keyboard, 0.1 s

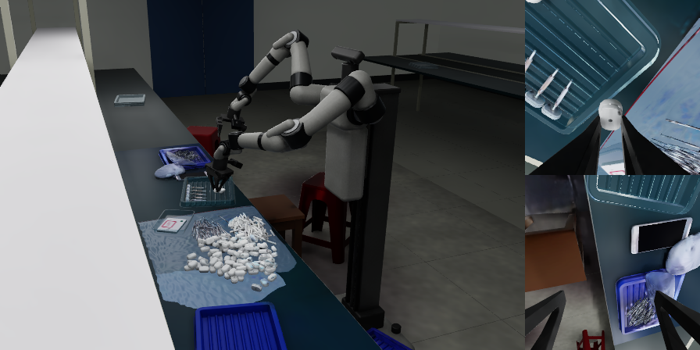R -155 635 2249, -25 97 5, -94 -23 -25, 84. L -182 743 1884, -17 98 8, 71 18 -68, 19. Camera 824, 0 34 94, 100 0 0

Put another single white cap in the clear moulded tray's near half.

L> a3 f8 w26 q1 x19
